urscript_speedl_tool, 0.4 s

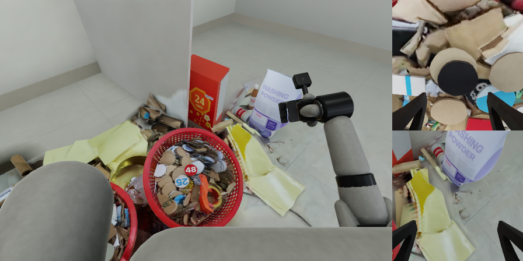R 346 437 526, 13 65 75, 98 -22 2, 89. L -423 711 302, 1 100 1, 80 0 -60, 65. Base. Camera 914, 0 72 70, 100 0 0

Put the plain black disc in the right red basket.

speedl(in_tool([0.000, 0.000, 0.000, 0.00, 0.00, 0.00]), a=5) # right
rq_move(4) # right
speedl(in_tool([0.001, 0.004, 0.030, -0.01, 0.01, -0.01]), a=5) # left
rq_move(71) # left
set_base([0.000, 0.000, 0.000])
